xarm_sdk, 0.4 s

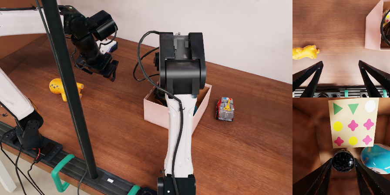R 366 -78 39, 23 -1 -97, -3 -100 0, 50. L 260 140 173, 35 0 -94, 0 -100 0, 85. Camera -318 -332 717, 66 35 -66, 46 -89 0
right.set_servo_cartesian([366.0, -78.3, 38.9, 179.8, -13.4, -1.6])
right.set_gripper_position(428)
left.set_servo_cartesian([260.5, 140.1, 173.4, -179.8, -20.6, 0.0])
left.set_gripper_position(723)

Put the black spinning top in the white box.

right.set_servo_cartesian([363.7, -73.3, 36.2, 179.5, -13.7, -0.7])
right.set_gripper_position(78)
left.set_servo_cartesian([260.4, 140.1, 173.1, -179.8, -20.6, 0.0])
